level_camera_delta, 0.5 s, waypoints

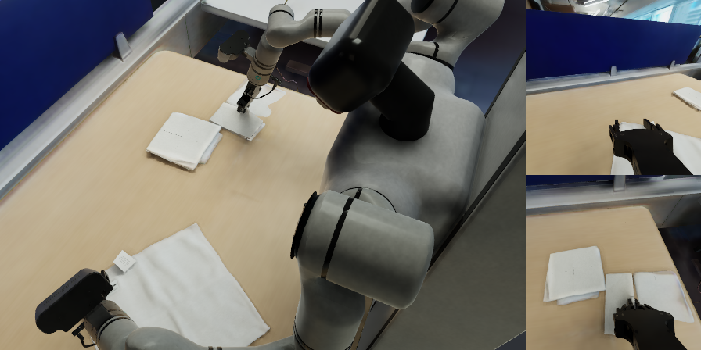R -52 834 868, -28 94 17, 53 0 85, 9. L -337 743 294, -61 57 55, 67 -1 74, 64. Camera 878, 0 80 60, 100 0 0

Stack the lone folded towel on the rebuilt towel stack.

R441395447501497502491
